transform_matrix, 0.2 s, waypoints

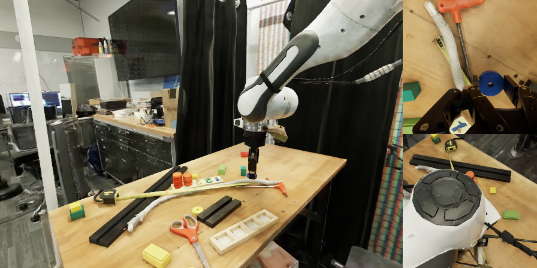R 512 -123 79, 2 0 -100, -48 88 -2, 36. Camera 130 478 406, 71 -66 -24, -69 -73 -4
matrix: -0.876 -0.483 0.024 0.512 -0.483 0.876 -0.004 -0.123 -0.019 -0.015 -1.000 0.079; gripper: 0.036

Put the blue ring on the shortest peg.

matrix: -0.788 -0.616 -0.006 0.555 -0.616 0.788 0.001 -0.115 0.004 0.004 -1.000 0.081; gripper: 0.016
